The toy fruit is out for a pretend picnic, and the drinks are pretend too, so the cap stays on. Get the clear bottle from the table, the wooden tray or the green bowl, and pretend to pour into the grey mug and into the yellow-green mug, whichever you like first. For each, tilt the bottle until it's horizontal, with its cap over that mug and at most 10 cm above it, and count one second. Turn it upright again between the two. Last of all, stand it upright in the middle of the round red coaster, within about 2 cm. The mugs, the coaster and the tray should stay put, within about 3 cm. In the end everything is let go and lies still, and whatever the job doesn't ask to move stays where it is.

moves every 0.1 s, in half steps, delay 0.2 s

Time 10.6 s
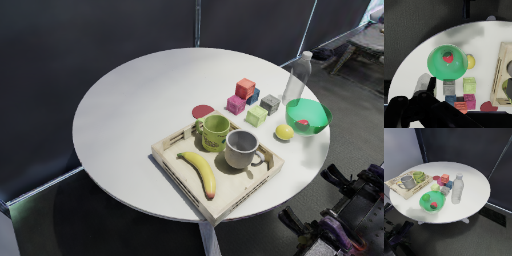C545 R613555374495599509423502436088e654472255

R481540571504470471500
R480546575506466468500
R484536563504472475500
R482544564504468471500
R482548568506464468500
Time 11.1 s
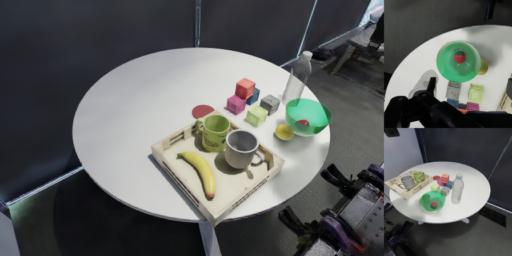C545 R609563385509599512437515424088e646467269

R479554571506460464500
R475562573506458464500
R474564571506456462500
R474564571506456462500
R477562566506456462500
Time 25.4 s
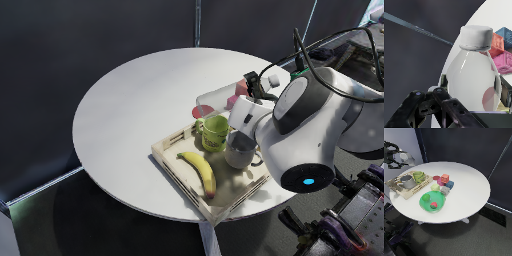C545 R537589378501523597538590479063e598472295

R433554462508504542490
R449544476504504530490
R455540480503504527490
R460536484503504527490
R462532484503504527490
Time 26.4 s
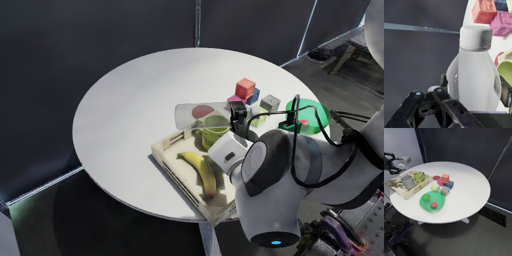C545 R526600368498515599509599485063e582482297

R473528489500502519490
R476524492502502516490
R478518493500502513490
R482516496499500509490
R483514495498500507490
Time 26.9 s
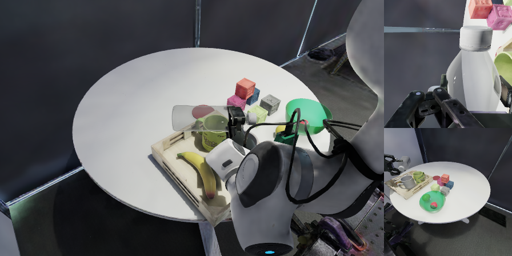C545 R525602367497513599502599487063e578485297

R484512497498500507490
R484510497498500507490
R487510498
R491508499
R496506501
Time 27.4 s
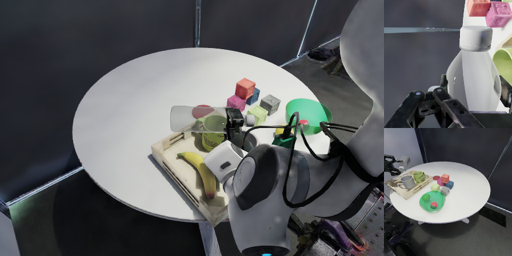C545 R523603366497513599499599487063e577486297

hold
hold
hold
hold
hold
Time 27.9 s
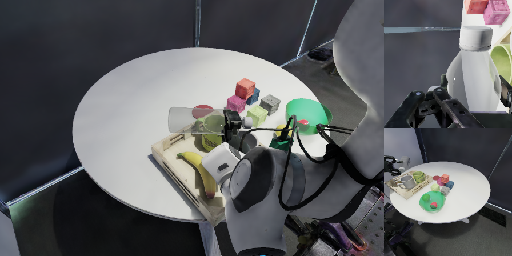C545 R522604366497513599498599487063e576487297

hold
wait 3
R496494501499500492490
R494488502500500483490
R487480507500498470490
R483474510499498460490
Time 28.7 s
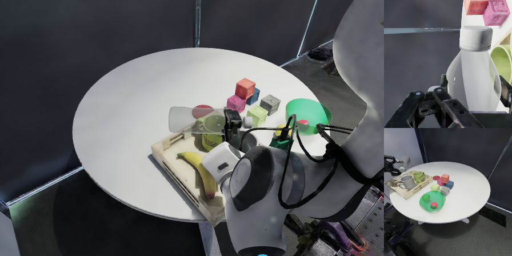C545 R522604366497513599500599487063e576487298

R476468515498500454490
R473464518496500448490
R467464520496500446490
R465466521495500444490
R461468522495500444490
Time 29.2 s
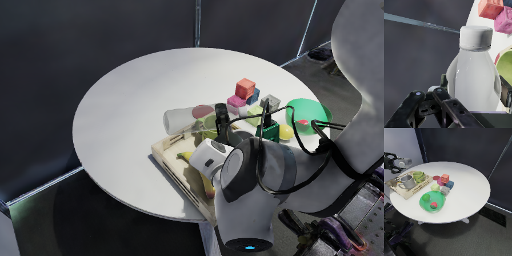C545 R518600368499512599524596488063e577486298

R459472523493500445490
R456474524493500445490
R454478527493500445490
R451482528493500445490
R449488531493500445490
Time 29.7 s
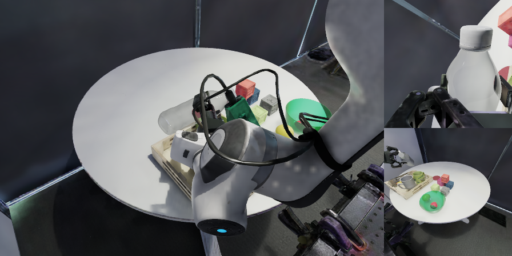C545 R511593372504511599555583488063e577486298

R448492531493500445490
R448496533493500445490
R448500533495500444490
R448500531495500444490
R449502531495500444490
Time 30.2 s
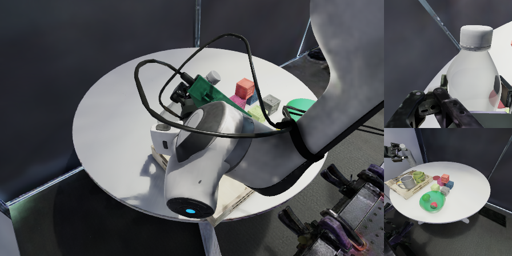C545 R502586378507510599581557488063e575488299

R451500528495500444490
R454500527497500444490
R456500526497500444490
R464502524498500448490
R467504520499500449490
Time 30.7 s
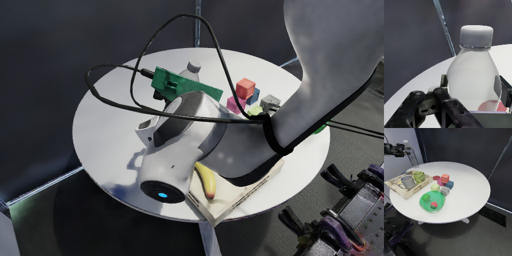C545 R495585382510510599595529488063e572492301

R475506513500500458490
R480504509501502466490
R485504505503502484490
R486504503502504499490
R487506505502504516490
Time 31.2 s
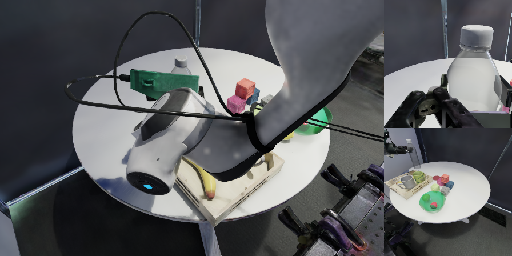C545 R492585386512508599599504488063e569496302

R489506504502506529490
R492510507502508542490
R496516508500508549490
R501522508500508553490
R503528508501508555490
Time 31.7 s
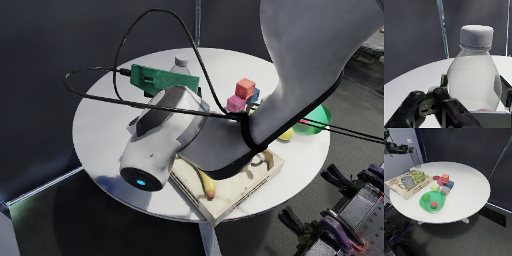C545 R491584387514509599597520484063e568497303

R506534506499508556490
R508538506497506556490
R512540504497506556490
R518540502497506556490
R525542499497506556490
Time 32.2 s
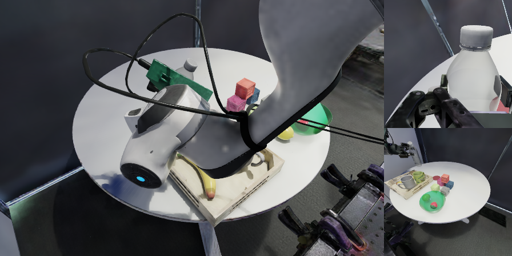C545 R493588388516513598584551480063e568497304

R528544496497506556490
R530542494497506556490
R531540493497506556490
R531538491495504557490
R533536490495504557490
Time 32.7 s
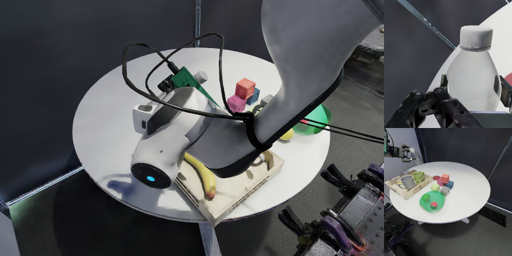C545 R497595389516517597560577476063e569497305

R533532490497504556490
R531528491496504554490
R521518493497500539490
R517516494498498537490
R513514495498498537490
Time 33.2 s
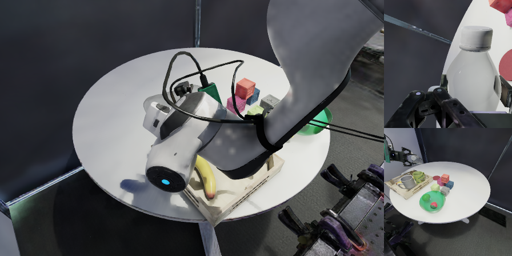C545 R502602388515523596530592473063e570497306

R513514495498498537490
R511514496499496534490
R509512497499496534490
R508510497498496530490
R506508498499496528490
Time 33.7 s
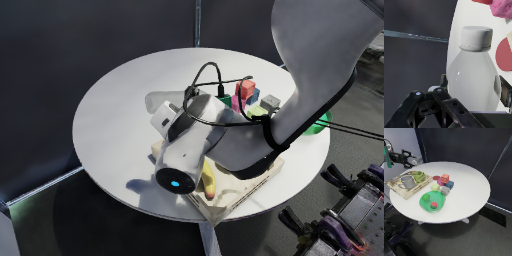C545 R504605388514525596511596473063e571496307

R504506499499496526490
R501502497499494520490
R501500497498492511490
R501498497498492507490
R501496497499492503490
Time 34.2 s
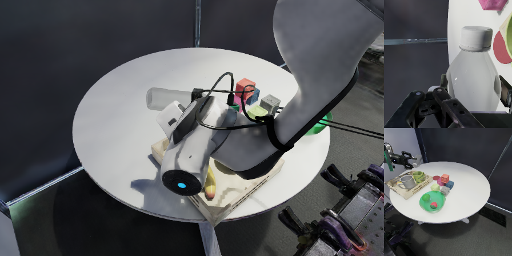C545 R505607388512527596495596474063e571496307

R501496497499492503490
R499496498499492503490
R502496499498492501490
R503494501
R502496499
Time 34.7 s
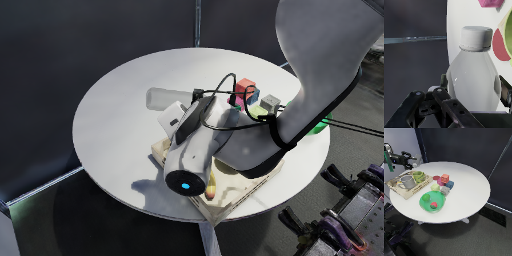C545 R504607387510527596494596473063e572495307

hold
hold
hold
hold
hold
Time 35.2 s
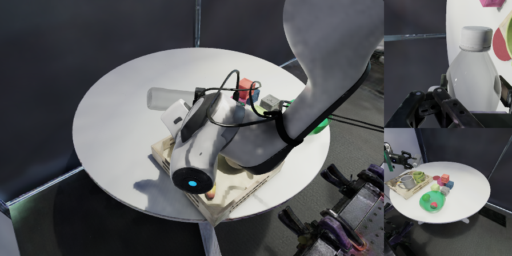C545 R505606387508528596495596472063e573494307

hold
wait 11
R501494515499502492490
R503486527498502484490
R508476546497500469490
R513470559493500458490
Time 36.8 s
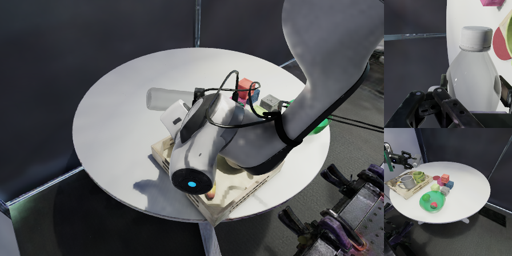C545 R505606388508527596497596473063e573494307

R515468567491500450490
R519470570489502445490
R520474567486502443490
R518478564486502443490
R517484560484502442490
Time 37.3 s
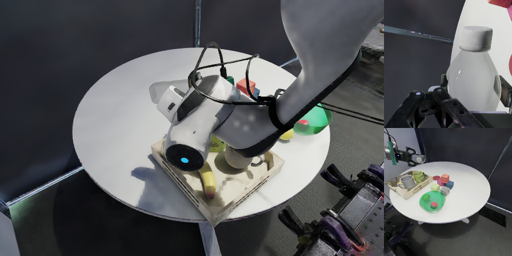C545 R506599399513524596521594473063e573494309

R516488556484502442490
R514494552484504442490
R514496550485504441490
R512500547485504441490
R514500544487504441490
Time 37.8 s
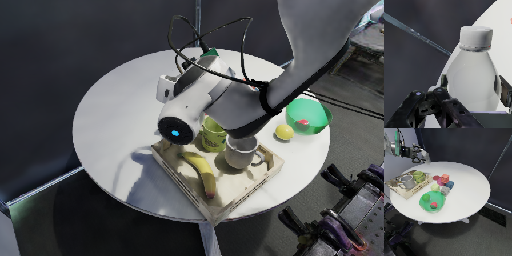C545 R509594410521522595553579470063e574495311

R514502540488504443490
R515504537488506443490
R517508534488506443490
R516512533487506441490
R515518529489506440490
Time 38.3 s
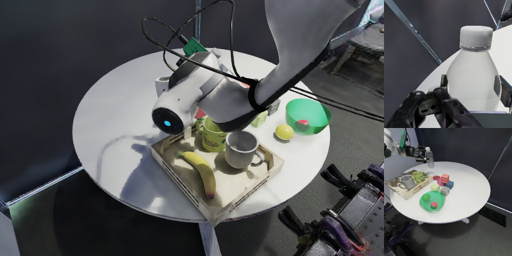C545 R510593419527517595580551468063e571501314

R514522527490506442490
R513526523490506442490
R509528520490506442490
R506538517493506450490
R505544513494504460490
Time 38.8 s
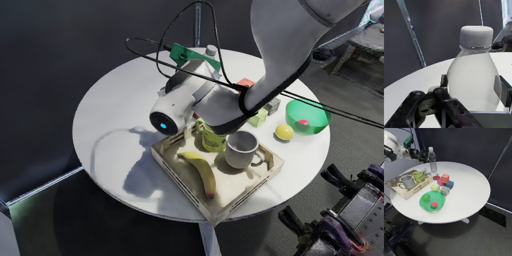C545 R512596424532511594592518466063e567508316

R504546511496504470490
R503536509497504480490
R503528508497504486490
R502522506499504492490
R503518503498504494490
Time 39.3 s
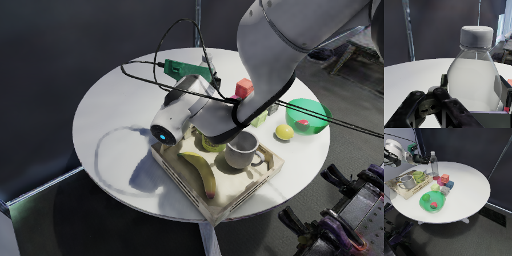C545 R512603426534507594594502466063e564515318

R504518501498504494490
R504518501499504496490
R504518501499504496490
R505516502
R507512502
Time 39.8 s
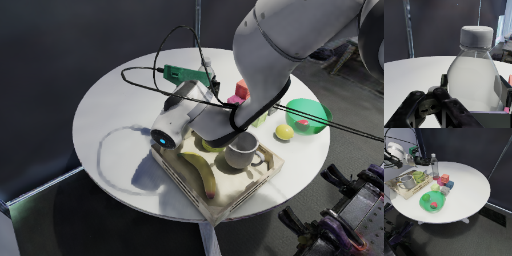C545 R512607426534507594594500466063e563519318

R506506500
R506504500
R506504500
R506504500
R506504500
R506504500
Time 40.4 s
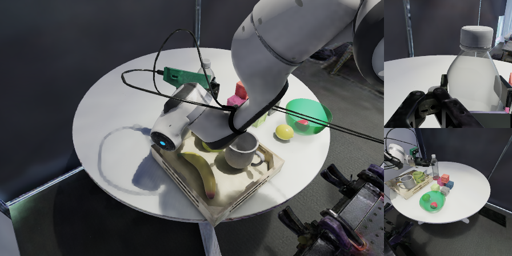C545 R511609426534507594594500466063e562520319

R506504500
R508504497
R506504498
R506504498
R504504499
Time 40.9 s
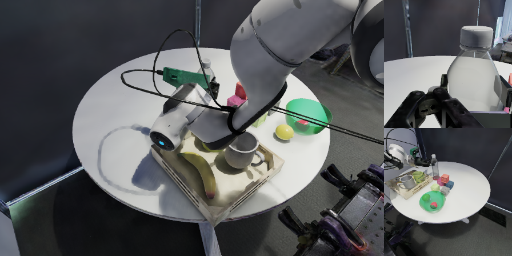C545 R512608426535506593594499465063e562521319

R504504499
R504504499
R504504499
R504504499
R504504499
R504504499
R504504499
R504504499
R504504499
R504504499
R504504499
R504504499
R504502499
R504502499499500498526
R502502499499500498526
R502502499499500498526
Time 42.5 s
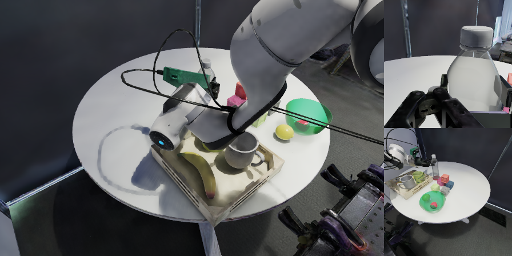C545 R512609426535506593593499464063e562521319

R498498501501500502519
R490488501503498503510
R487484500
R488484502
R490484501
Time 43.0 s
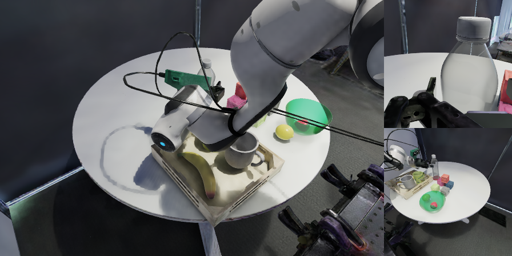C545 R514611426537508593593497463089e562521319

R492486501
R494490500
R496494499
hold
R493486487
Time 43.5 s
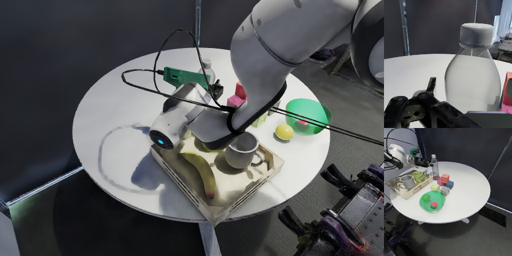C545 R513609426536507593593498464089e562521319

R492472477
R485446459
R481426441
R483412428
R486406420
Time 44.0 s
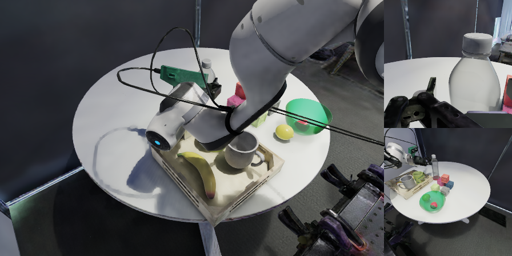C545 R509603423535505593594500465089e562517316

R494414424492502496500
R500422428492504496500
R507440442492504496500
R511456454492504494500
R515478471492504494500
